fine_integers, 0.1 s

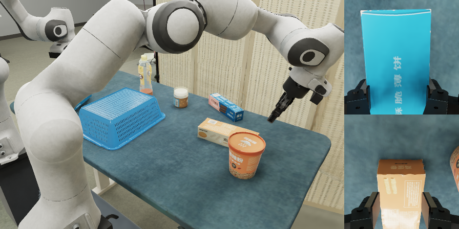R 655 -500 164, -7 37 -93, -99 -16 1, 42. L 396 390 137, -1 -1 -100, -46 89 0, 46. Camera -188 -780 626, 65 58 -49, 67 -74 -1
65458,-49969,16427,-21797,18597,4395,4245,39606,38978,13744,7438,-30387,67,4645

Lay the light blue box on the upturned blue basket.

65466,-49981,16455,-21797,18597,4395,4259,39751,38972,17772,7467,-30444,104,3437
